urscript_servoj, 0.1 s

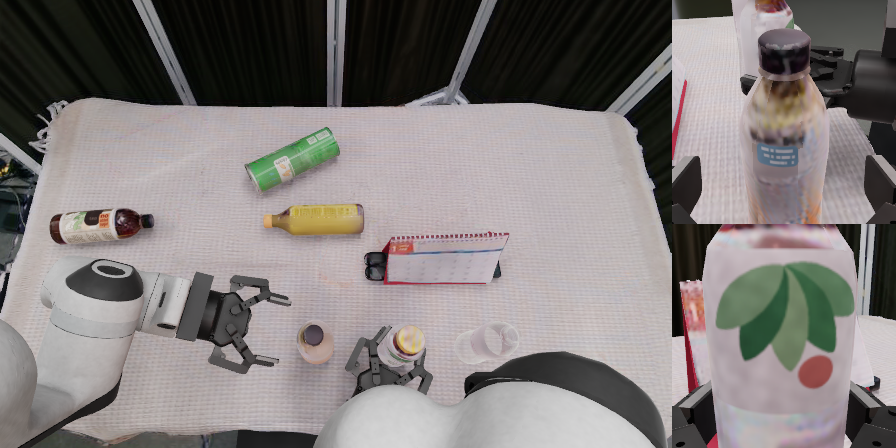R joints 25 31 37 -159 -98 73 137, 334 -103 113, 92 -39 -3, -40 -92 0, 54. L joints -4 2 14 -155 -67 104 113, 326 102 161, -9 -92 -38, -100 10 0, 85. Camera 243 13 867, 36 2 -93, 8 -100 1
servoj([0.4322, 0.5432, 0.6484, -2.7684, -1.7096, 1.2792, 2.3861]) # right
rq_move(92) # right
servoj([-0.0677, 0.0383, 0.2496, -2.7109, -1.1680, 1.8151, 1.9666]) # left
rq_move(1) # left

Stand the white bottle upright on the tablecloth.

servoj([0.4340, 0.5527, 0.6437, -2.7639, -1.7137, 1.2779, 2.3902]) # right
rq_move(190) # right
